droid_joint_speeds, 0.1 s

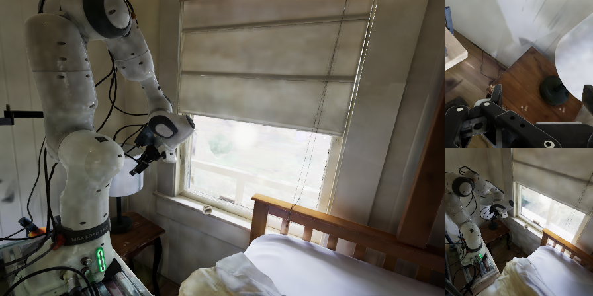R joints 7 -10 12 -155 56 118 18, 269 263 222, -37 62 -69, 67 69 27, 88. Camera -177 -613 568, 74 63 -23, 66 -75 9

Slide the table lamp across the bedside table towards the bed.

[0.03, 0.70, 0.03, 0.08, 0.89, 0.18, -0.30, 0.00]
